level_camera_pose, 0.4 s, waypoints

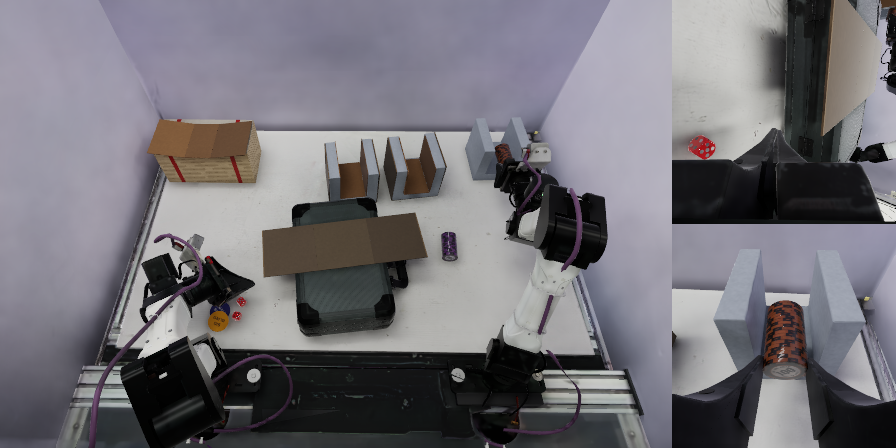R 443 850 725, -1 5 100, 100 0 1, 39. L -224 871 401, 60 48 64, 57 -82 8, 0. Camera 949, -2 84 54, 100 2 0
R611712431499505600600500501039 L444718350560548564557418508000

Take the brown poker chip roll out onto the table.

R615714414499507600600500501026 L444718350560547564556417508000
